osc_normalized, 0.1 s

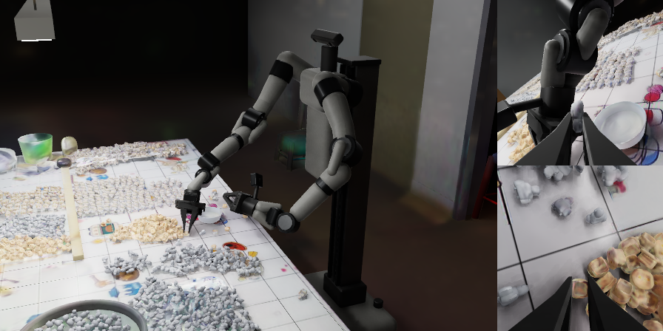R 568 156 21, 31 58 -76, 94 -32 15, 13. L 428 163 124, 50 -86 6, -74 -46 -48, 8. Camera 887 1715 825, -31 -89 -34, -95 33 0

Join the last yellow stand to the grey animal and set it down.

[-0.008, -0.001, 0.036, 0.002, 0.002, -0.004, 1.00, 0.000, 0.000, 0.000, 0.000, 0.000, 0.000, 1.00]
